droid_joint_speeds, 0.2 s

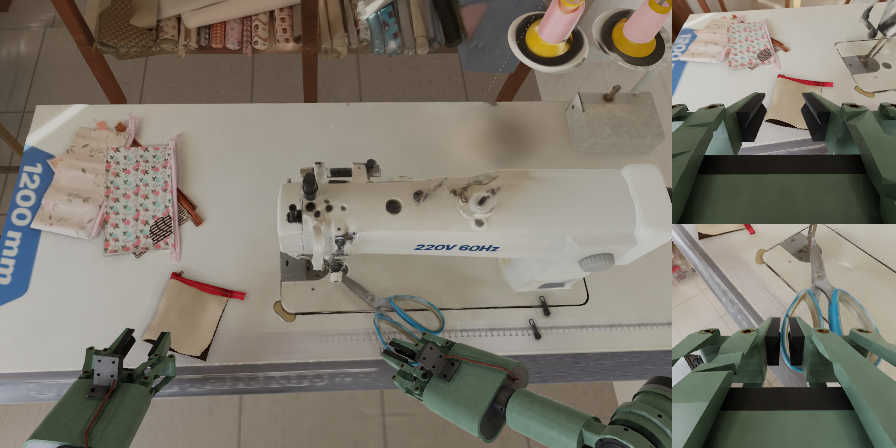R joints 155 -88 -75 -89 27 117 -23, 692 -136 55, 43 48 -76, 74 -67 0, 8. L joints 22 78 -53 -105 -24 108 -54, 727 220 91, 73 -13 -67, -16 -99 0, 38. Torso joints 321. Camera 586 -10 793, 40 -6 -92, -7 -100 4

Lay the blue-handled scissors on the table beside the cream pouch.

[0.01, -0.08, -0.07, 0.07, -0.07, -0.11, 0.03, 1.00, 0.00, 0.00, 0.00, 0.00, 0.00, 0.00, 0.00, 0.47, 0.000]
